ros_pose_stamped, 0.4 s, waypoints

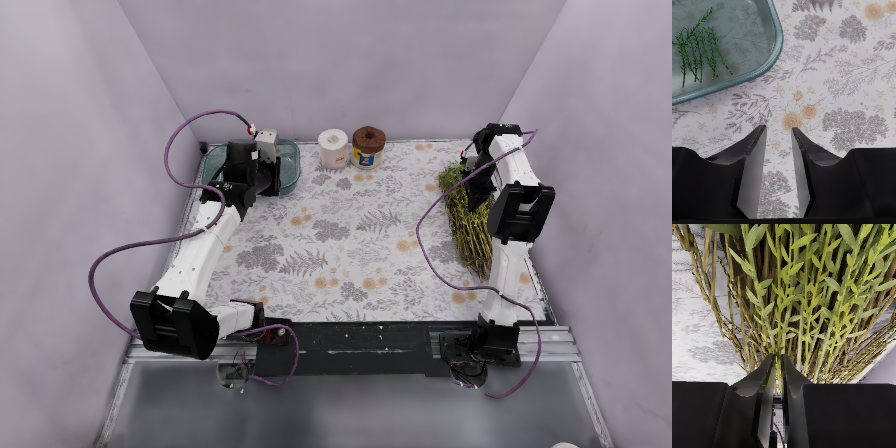R 414 -319 71, -12 1 -99, 9 -100 -2, 6. L 348 271 229, 81 -10 -58, -13 -99 0, 22. Camera -145 41 850, 51 7 -86, 9 -100 -3
right_pose: {position: {x: 0.4144, y: -0.3195, z: 0.0713}, orientation: {x: -0.997, y: -0.043, z: 0.058, w: 0.007}}
right_gripper: {position: 0.0059}
left_pose: {position: {x: 0.3484, y: 0.2712, z: 0.2295}, orientation: {x: 0.886, y: -0.058, z: 0.459, w: 0.028}}
left_gripper: {position: 0.0224}

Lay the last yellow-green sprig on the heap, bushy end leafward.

right_pose: {position: {x: 0.4408, y: -0.3232, z: 0.0705}, orientation: {x: -0.998, y: -0.057, z: 0.014, w: -0.001}}
right_gripper: {position: 0.0000}
left_pose: {position: {x: 0.3483, y: 0.2713, z: 0.2296}, orientation: {x: 0.886, y: -0.058, z: 0.459, w: 0.028}}
left_gripper: {position: 0.0229}
